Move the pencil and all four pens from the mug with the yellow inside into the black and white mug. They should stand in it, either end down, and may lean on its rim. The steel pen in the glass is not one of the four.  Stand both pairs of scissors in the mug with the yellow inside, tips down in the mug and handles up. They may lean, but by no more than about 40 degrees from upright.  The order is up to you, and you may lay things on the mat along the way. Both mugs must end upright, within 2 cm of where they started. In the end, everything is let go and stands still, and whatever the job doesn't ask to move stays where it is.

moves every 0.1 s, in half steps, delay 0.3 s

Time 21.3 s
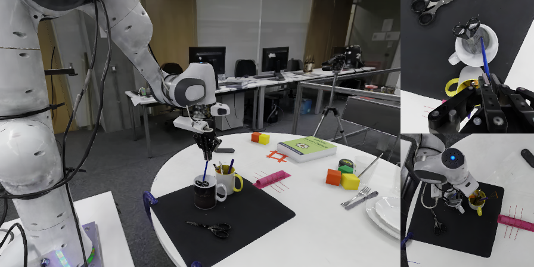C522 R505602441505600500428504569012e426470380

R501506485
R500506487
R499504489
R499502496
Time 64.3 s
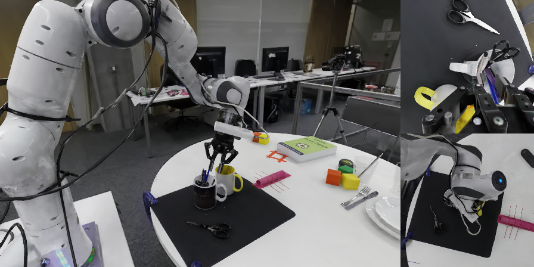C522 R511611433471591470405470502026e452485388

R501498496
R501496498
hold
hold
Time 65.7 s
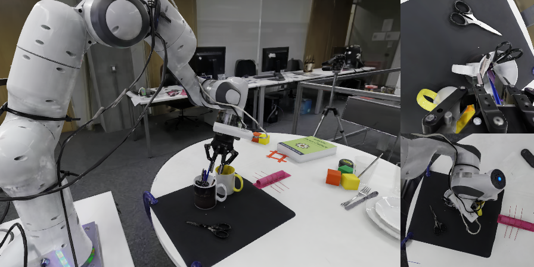C522 R512611433473591469404472502025e452485389

hold
R507470509
R516438520
R527398533
R536372544
R531360546498508499510
R523358544496514499510
R512382544494520498508
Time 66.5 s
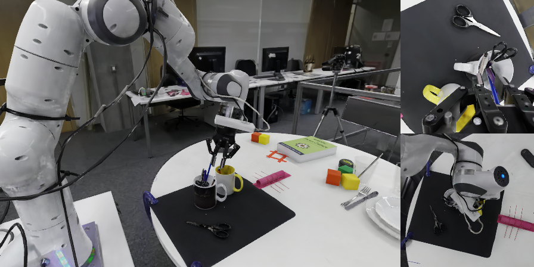C522 R514603434474591468404474503025e450484389

R507404547492524499500
R507460553494524500500
R510506558496522501500
R511558553494524500500
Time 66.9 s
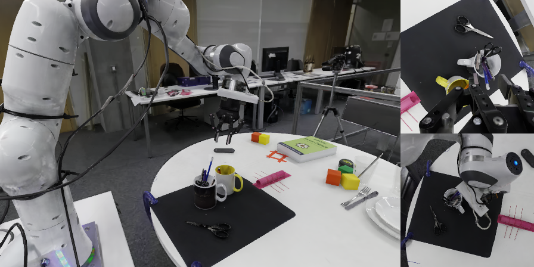C522 R518582439476591466403478507036e447482389

R513594543491528501500
R514604534490528499500
R517604529491526497500
R518590527493522496500
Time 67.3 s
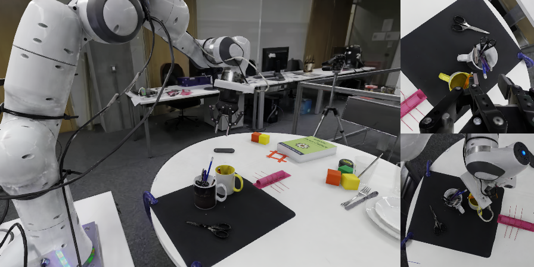C522 R518579445476590465403481517036e448484392

R519574524495518496500
R518562521495514496500
R519548517497512497500
R519542517497510497500
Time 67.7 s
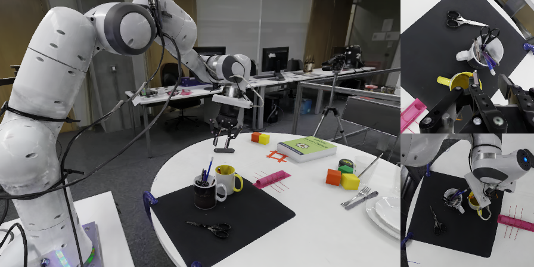C522 R517593447473589463406483528036e453490396

R518538515497508497500
R518536515497508497500
R518534515497508497500
R518534515498508495500
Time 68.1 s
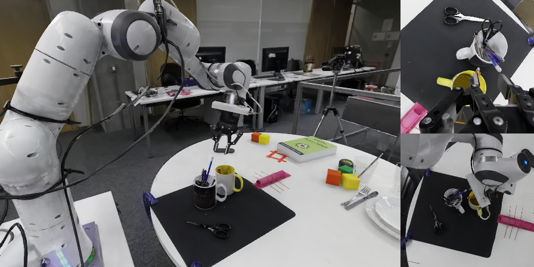C522 R518599448472588462407485533036e455493398

R519536513498508495500
R517532512497506497500
R516526510
R516522510
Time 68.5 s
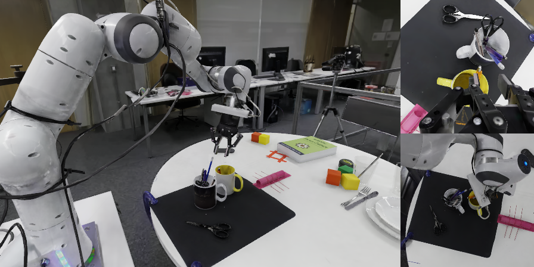C522 R518602449472588462408486535036e456494399

R518518510
R518516510
R518516510
R514514509
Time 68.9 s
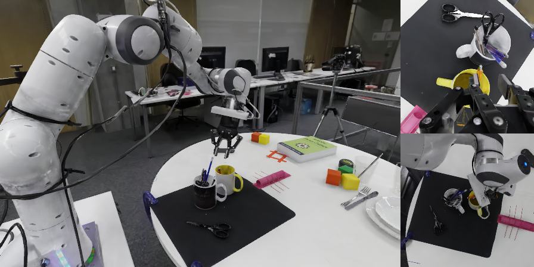C522 R518603449472588462408487536036e456495400

R509512505
R504506501
hold
R498494499
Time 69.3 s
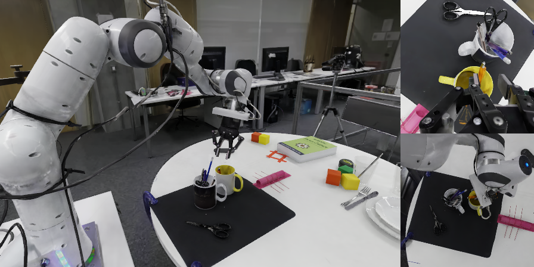C522 R519605450473588462408488537036e457497401

R496492499
R497494497
R495496496
R496496494
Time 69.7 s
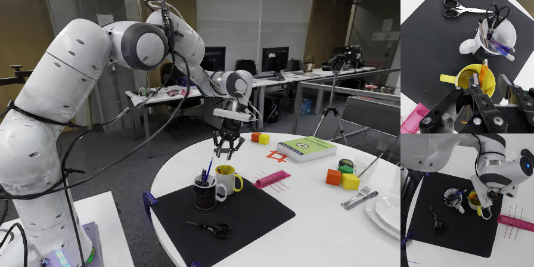C522 R520606450473588462408488538036e458498401

R495496496
R497496497
R497496497
R499496497
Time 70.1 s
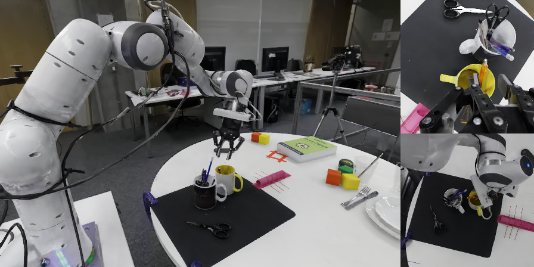C522 R520606450472588462408488538036e458498401

R499496497
R494520492
R490542486
R486558480
R486568480
R487562483
R488554485
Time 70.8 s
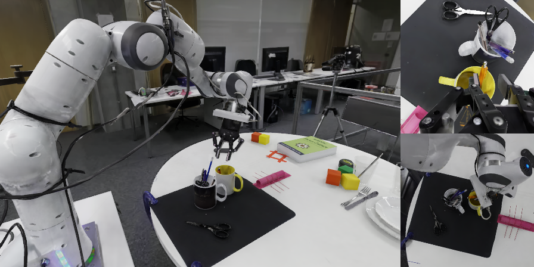C522 R519607449472588461408487538036e458498401

R491540489
R494530492
R498520495
R501514498
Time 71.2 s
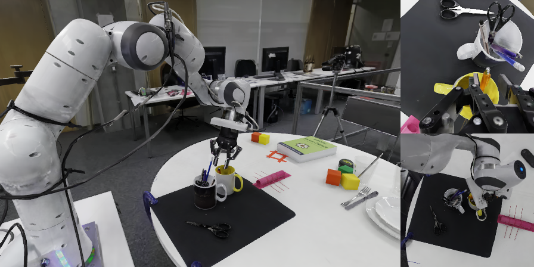C522 R517614446471587460408487538036e458498401

R501512498
R503510499
R503510499
R501508498
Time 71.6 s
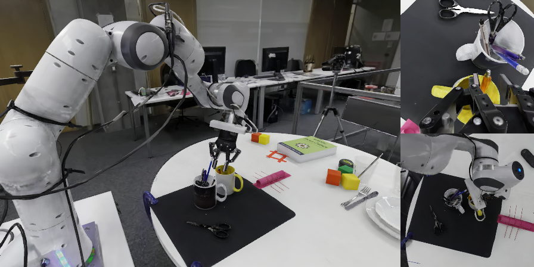C522 R516616445471587460408487538036e458498401

R499504497503500499464
R498500499503500499464
R497498501502500501467
R497496501502500501477
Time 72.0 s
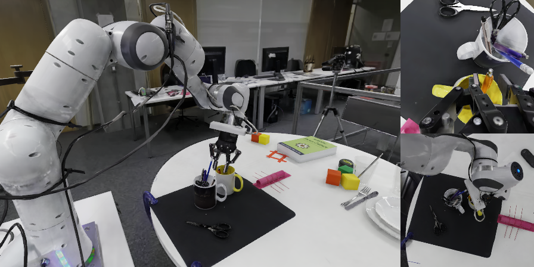C522 R516618445472588461408488538034e458498401

R497496503500500500486
R497498501500500500487
R497500501500500500487
R499500502500500500487
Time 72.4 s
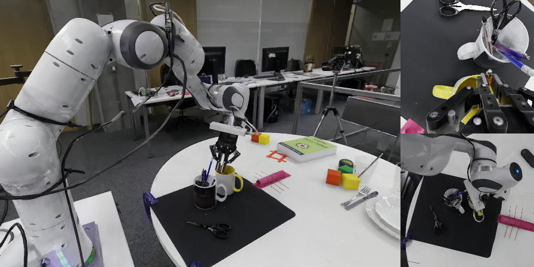C522 R516618445473588462408488538012e458498400

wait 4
R504484499
R508466494
R517440493
R525420489
R532402488
R537392490
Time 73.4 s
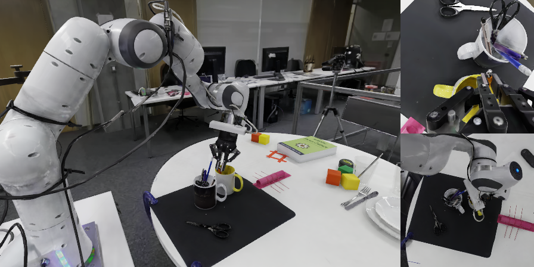C522 R517616445473589462408488538012e458497400

R539388492498502506490
R537388496497508508490
R533394503497518508490
R528402510496526507490
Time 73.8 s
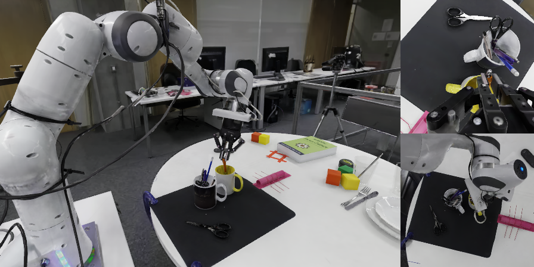C522 R521602444474589462409490539012e456493397

R523420514497530508490
R519438519497528509490
R512470521499520508490
R510494520499514508490
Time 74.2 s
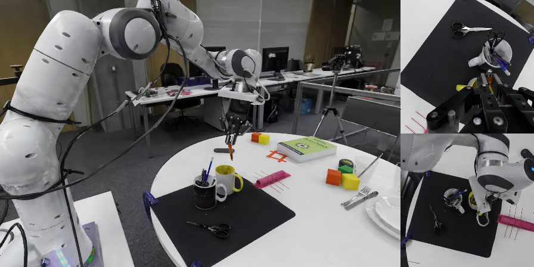C522 R526583442471588462413492548012e456493396

R504510520501508509490
R502512518501506509490
R500510517501504509490
R499506516502504507490
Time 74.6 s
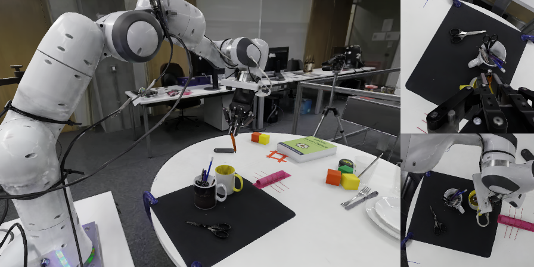C522 R528578442468587463416492554012e457494397

R503502516
R506496513
R507492511
R504490506
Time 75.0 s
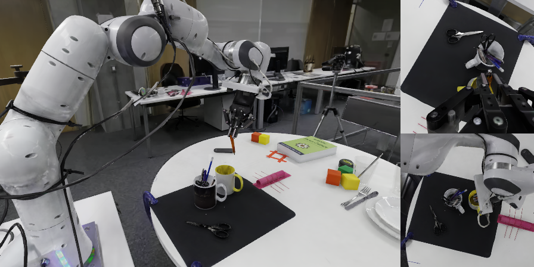C522 R527580443464586464418490556012e459496398

R502494501
hold
R499500496
R499500496
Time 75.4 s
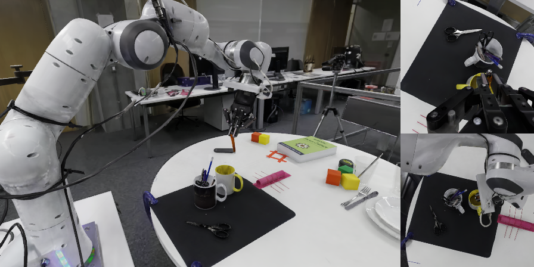C522 R528579445464586464418489556012e459498399

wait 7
R489490496497510503490
R480478495494522506490
R472466497489538507490
R470458500487548506490
R470458502485554507490
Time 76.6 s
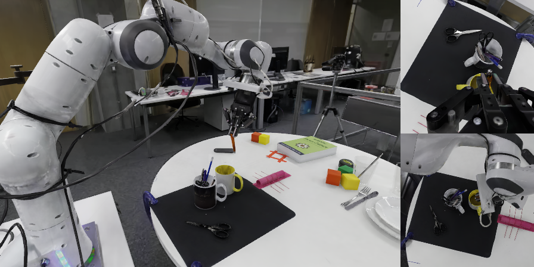C522 R527579444463586464419489558012e459498399

R472460503485556507490
R474466502485558507490
R476472502485558507490
R476476502482558509490
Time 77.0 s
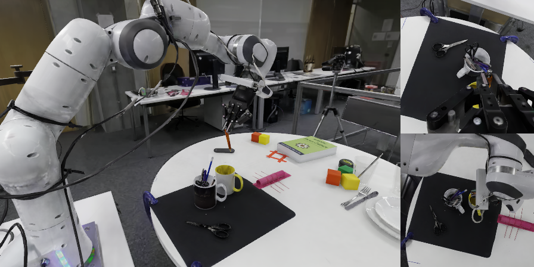C522 R521574443452582468433489574012e460498398

R474478502482558509490
R470480500482558509490
R466484499482558511490
R460490495482558511490
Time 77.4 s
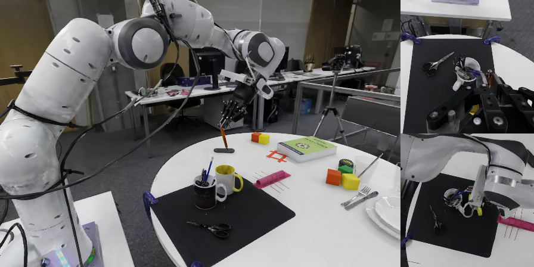C522 R517570443440577478457492590012e461498396

R454494493482558511490
R452504492480558510490
R453512494480558508490
R453524494480560508490
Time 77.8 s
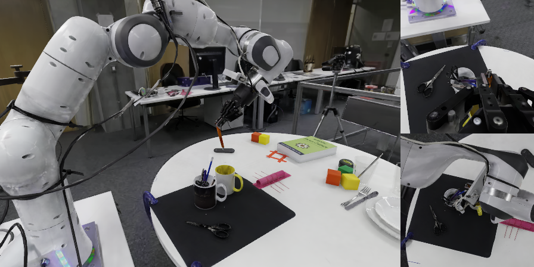C522 R513568444432572490483497598012e461497394

R453534494480560508490
R454542493480560508490
R454546493482560511490
R456546493482560511490
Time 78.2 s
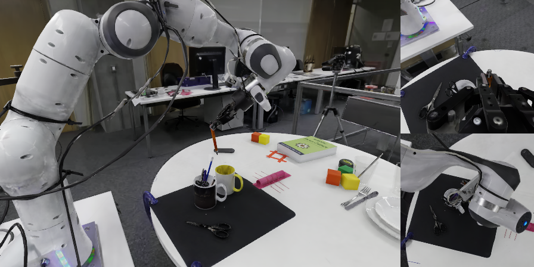C522 R508571444427568503509505599012e458492390

R458546494482560511490
R460542493480558508490
R462538493480558508490
R467548486485544506490
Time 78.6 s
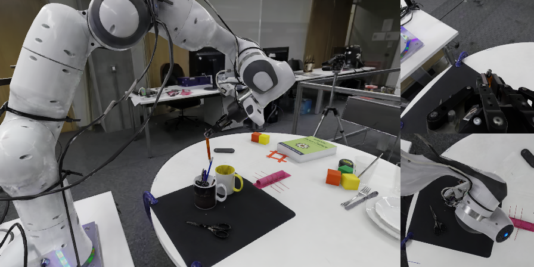C522 R504578444426565519535514593012e455487387

R467560480488530504490
R476576473490520503490
R483582471493512502490
R490562480496508501490
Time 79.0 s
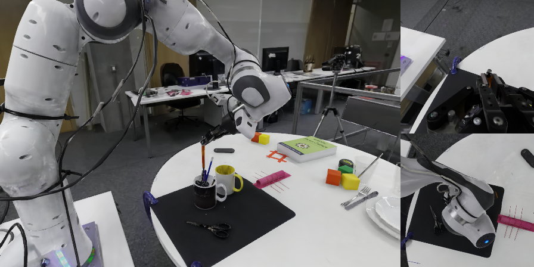C522 R500586442429563531555521581012e452484384

R496560482
R501558484
R501556484
R503550486
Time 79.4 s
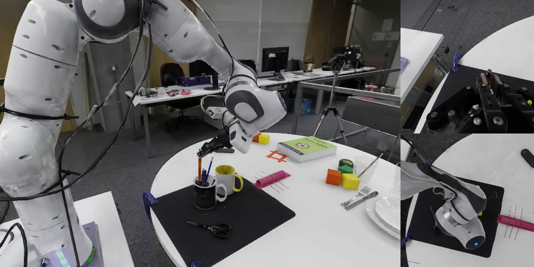C522 R497596438430564533559525577012e452484384

R502544488
R503538492
R502534494
R502532494
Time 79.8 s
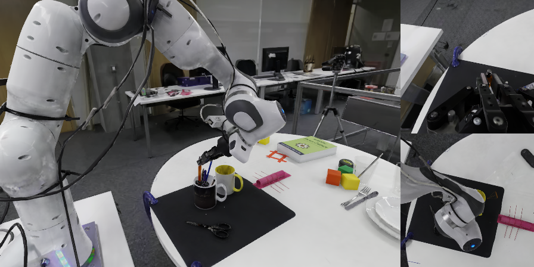C522 R497603435431564533560525576012e454485384

R502530494
R502530494
R502528494
R503524497502502501514
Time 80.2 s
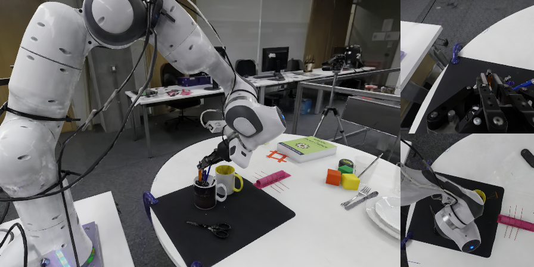C522 R497606434431564533560525576012e455487385

R503518499502502501513
R502514501500502500513
R502512501500502500506
R504510501
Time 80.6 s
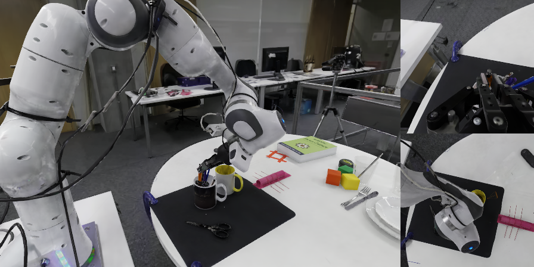C522 R497609433431564533560525576016e456488385

R504510501
R502510501
R501508503
R499504502
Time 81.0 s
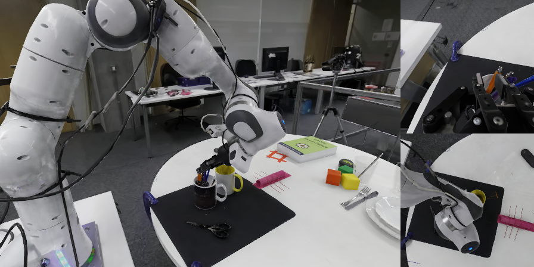C522 R498609433431564534560525576026e457488385

hold
hold
hold
hold
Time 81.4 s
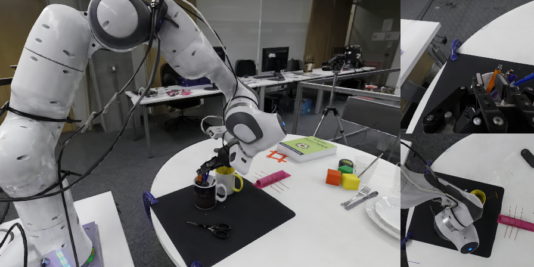C522 R498610433431564534560525576026e457488385

hold
hold
R519480488
R536462476
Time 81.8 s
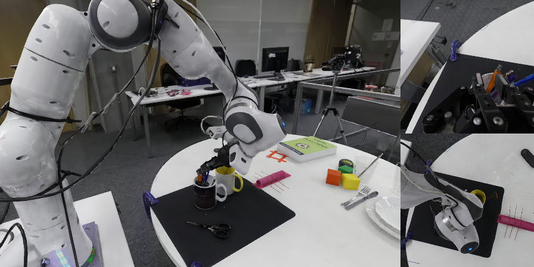C522 R498610433431564534560525576026e457488385

R535458472501494496540
R523460470502486494540
R508472471502470488540
R496480473503460484533
R491484478503452480524
R489484482503448478515
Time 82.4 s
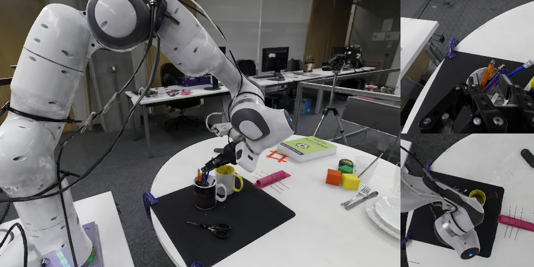C522 R503607431433565536560521577041e458488383

R491486482504446476506
R493488483505448472500
R496490482505448472500
R493492478505448472500
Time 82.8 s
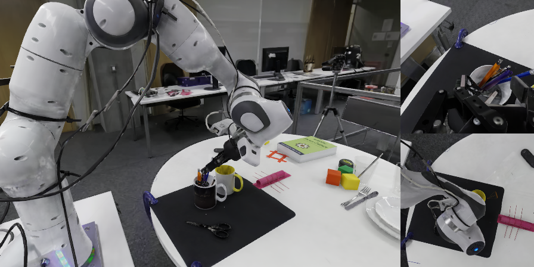C522 R503605429433570525545512589070e456487384

R489492477503448472500
R487492476504448470500
R485490476506448470500
R483490475506448470500
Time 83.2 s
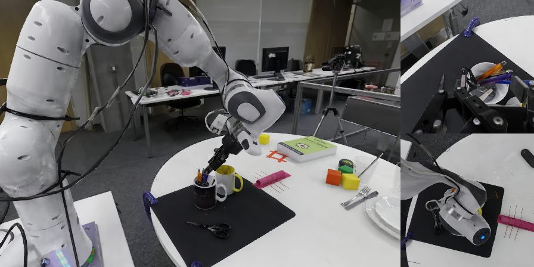C522 R503605429437577513523502597070e453485385

R484490473505448472500
R482490473505448472500
R484490473505448472500
R483490475506448470500
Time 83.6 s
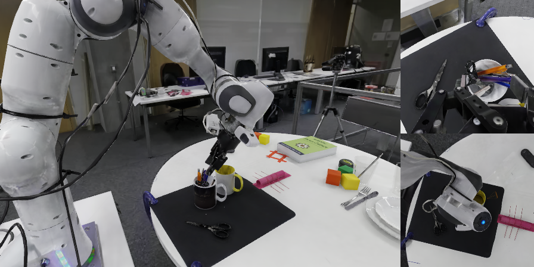C522 R503605428448585502496495600070e447481385

R483488475506448470500
R481488475508448471500
R481488475508448471500
R481488475508448471500
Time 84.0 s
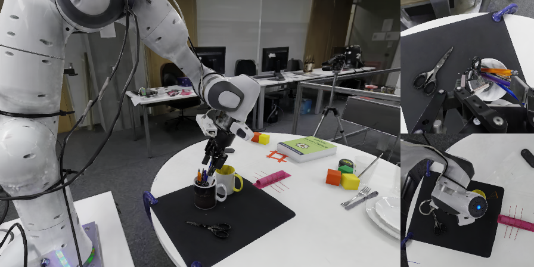C522 R503606427458591496474493596070e442477384

R481488475506448470500
R481486476506448470500
R482486479506448470500
R482486479508448471500
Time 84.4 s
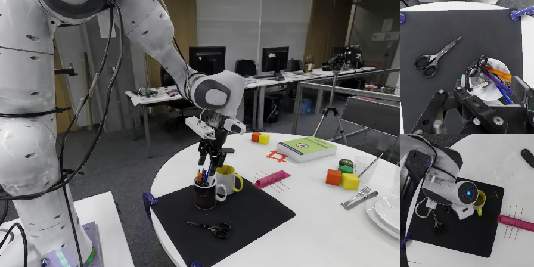C522 R502606426472596493451492587070e435473381

R482486479508448471500
R482486479507448473500
R481486481507448473500
R481486483508446471500
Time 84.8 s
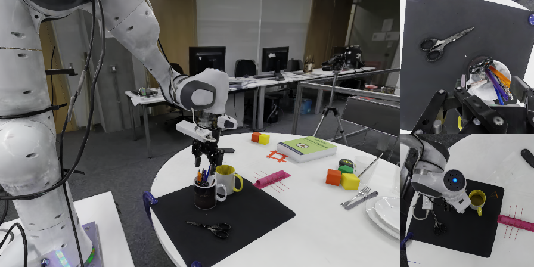C522 R501605424487599493431496573070e428470378

R482488485507450473500
R482488485507454475500
R483488488505462480500
R484488490503468484500
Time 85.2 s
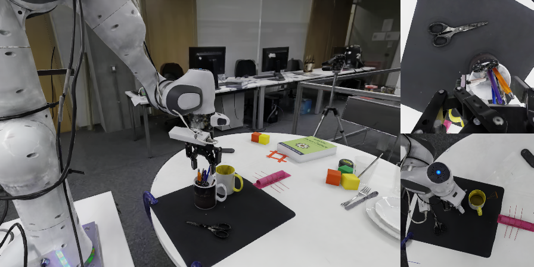C522 R501605423502600497416503554070e422468374

R488488492502478488500
R492488493501484492500
R494488494500490494500
R496490494498492495500
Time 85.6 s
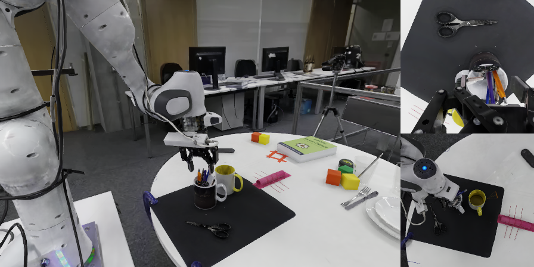C522 R499605422510599501409509540070e417467372

R496490494498492495500
R496492494499494496500
R495492496
R494494498
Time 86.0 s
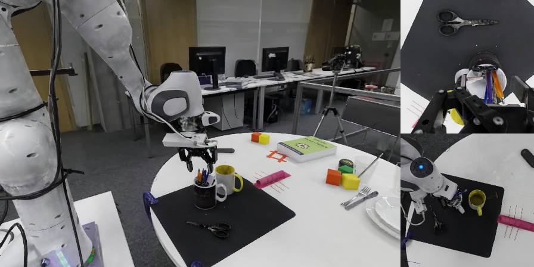C522 R499605421512599502408510538070e416466371

R496496499
hold
hold
hold
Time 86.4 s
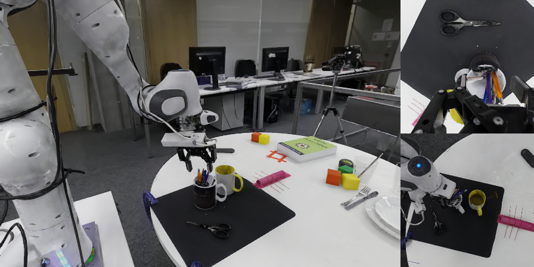C522 R498604421514599502407512536070e415466370

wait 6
R508528503
R513552506
R515570505
R516578503497500501500
